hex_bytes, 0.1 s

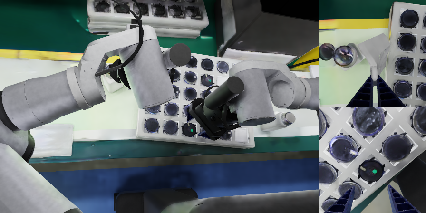R 240 634 130, 0 100 0, 66 0 -76, 52. L 34 568 265, -1 91 42, 100 -1 5, 8. Camera 739, 19 94 28, 98 -19 0

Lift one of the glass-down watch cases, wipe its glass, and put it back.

8008008008008008007E3845803800800800800FFF
